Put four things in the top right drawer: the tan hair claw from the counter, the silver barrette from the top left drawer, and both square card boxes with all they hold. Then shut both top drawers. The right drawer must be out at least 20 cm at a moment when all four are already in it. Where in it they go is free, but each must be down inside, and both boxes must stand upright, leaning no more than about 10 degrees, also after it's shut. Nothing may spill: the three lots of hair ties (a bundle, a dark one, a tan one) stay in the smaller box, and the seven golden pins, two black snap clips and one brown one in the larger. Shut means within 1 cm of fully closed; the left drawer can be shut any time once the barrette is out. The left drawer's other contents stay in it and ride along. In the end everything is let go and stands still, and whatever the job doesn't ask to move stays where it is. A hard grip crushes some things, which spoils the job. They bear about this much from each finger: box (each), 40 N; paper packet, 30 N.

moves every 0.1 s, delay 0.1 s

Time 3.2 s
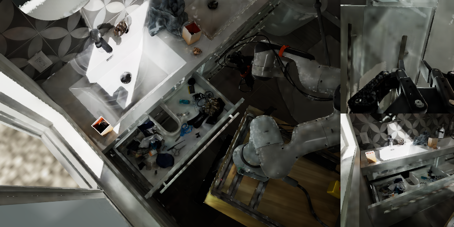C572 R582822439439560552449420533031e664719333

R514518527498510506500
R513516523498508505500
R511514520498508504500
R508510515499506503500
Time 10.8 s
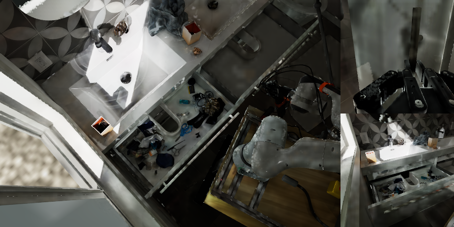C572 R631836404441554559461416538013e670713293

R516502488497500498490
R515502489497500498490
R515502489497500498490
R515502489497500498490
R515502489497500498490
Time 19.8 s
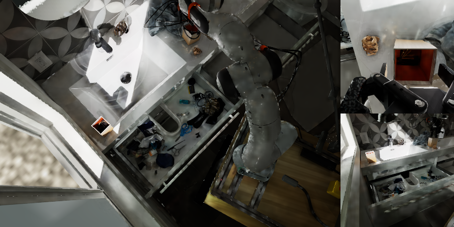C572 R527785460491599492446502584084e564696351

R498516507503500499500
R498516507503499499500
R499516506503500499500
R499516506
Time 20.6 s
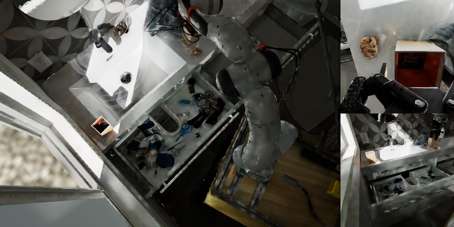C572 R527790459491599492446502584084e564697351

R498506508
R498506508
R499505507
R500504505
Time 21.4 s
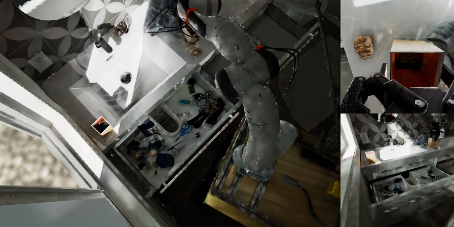C572 R526792461491599494446500584084e563698352

hold
hold
hold
R500499501500500500460
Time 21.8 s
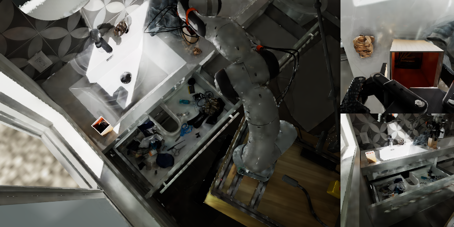C572 R526792461492599495446500584084e563698352

R500500500500500500460
R500500500499500500460
R500500500499500500460
R500500500499500500460
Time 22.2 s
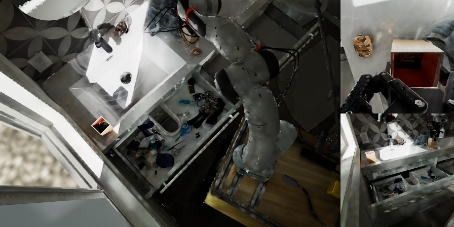C572 R526792461491600495446500584072e563698352

R501500499499500500460
R501500499
hold
hold
hold
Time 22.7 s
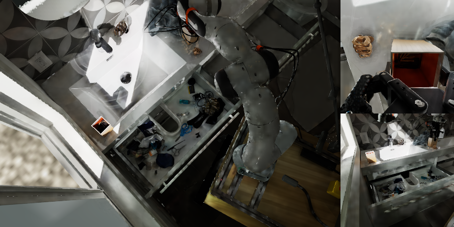C572 R526792461492599495446500584072e563698352

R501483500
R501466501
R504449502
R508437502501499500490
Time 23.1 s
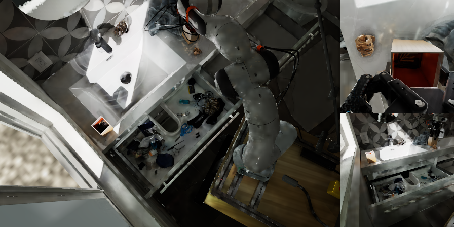C572 R526788461492599493445501584072e563697352

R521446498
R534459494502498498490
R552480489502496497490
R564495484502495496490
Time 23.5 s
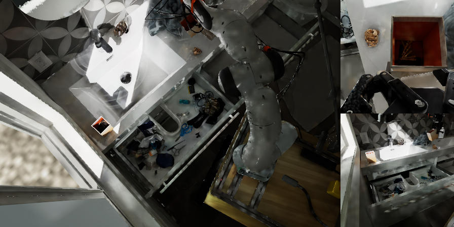C572 R531773463491599494445499583066e566694351

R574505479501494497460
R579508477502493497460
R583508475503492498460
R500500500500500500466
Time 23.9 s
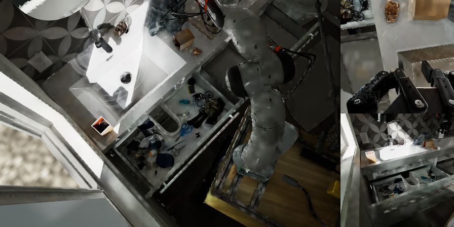C572 R552774461494600494441502581029e572690348

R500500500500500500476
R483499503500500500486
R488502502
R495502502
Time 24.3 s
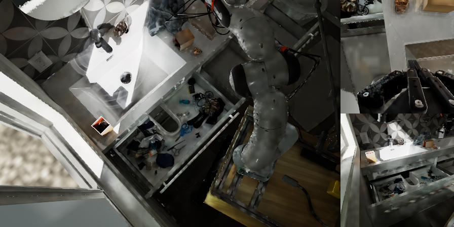C572 R557774461494600493439502580000e574688347

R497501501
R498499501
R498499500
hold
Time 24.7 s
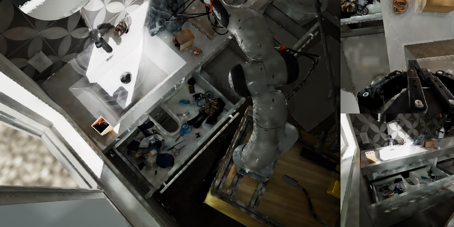C572 R556775461494600493440502580000e574688348

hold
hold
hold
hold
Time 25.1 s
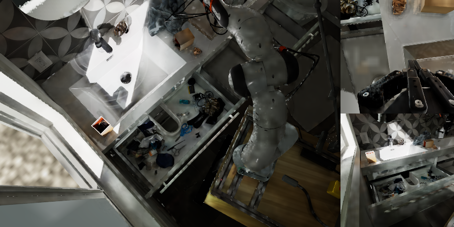C572 R555775461494600493441502581000e574688348

hold
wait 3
R492499499504500494514
R484499498508500489508
R473499496512500484515
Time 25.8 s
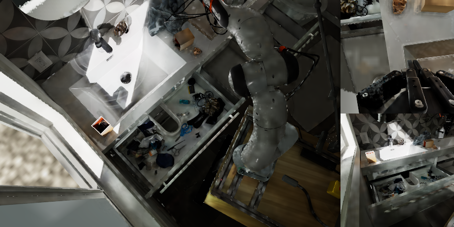C572 R555775461496600494441502581007e573688347

R465500492515501481506
R464500489516501479518
R467500488516501479510
R470500489516501479518
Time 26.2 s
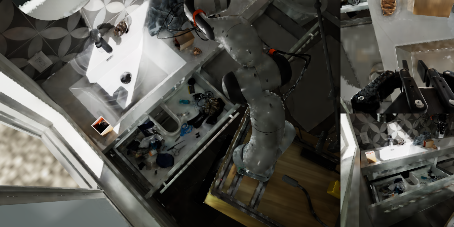C572 R542775461519598510442503582029e565688341

R473499491516501480510
R473499494517501479519
R473500497517501479510
R471502499517500478519
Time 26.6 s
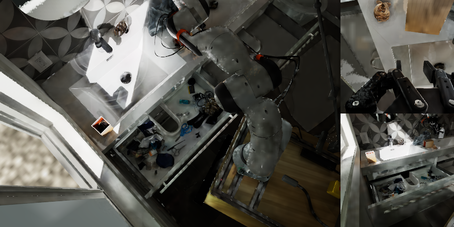C572 R533774457537590522444502583045e558688336

R470502500517500477510
R469500501517501476519
R468497502517501476511
R464498500517501475522
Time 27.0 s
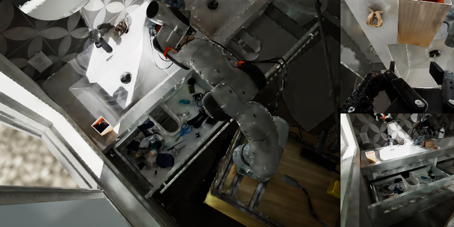C572 R523775455554577535445501583065e548694332

R461500499518501475513
R461508494515501479514
R463515491512500484505
R467518490509500488500
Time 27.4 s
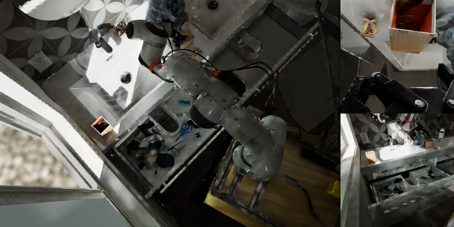C572 R512778451568559543446500584084e536705330

R477511494507500491500
R482509495505499493500
R485507495503499495500
R486507493502499497500
